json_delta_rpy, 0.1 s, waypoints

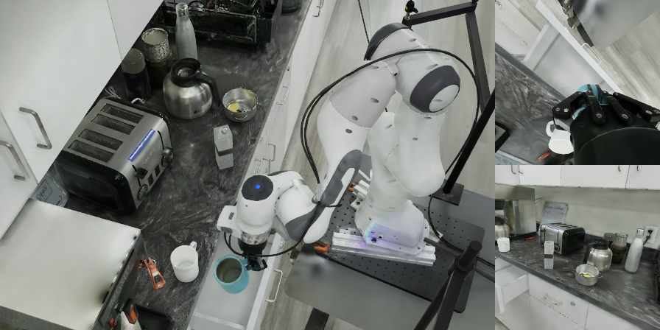R 270 345 46, 4 2 -100, -80 60 -2, 15. Camera -20 952 1315, 27 -56 -78, -90 -44 0

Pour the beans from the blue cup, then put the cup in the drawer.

{"arm": {"position": {"x": 5.2, "y": 14.7, "z": -4.0}, "rotation": {"roll": 1.1, "pitch": 0.3, "yaw": -1.2}, "grip": 0.00}}
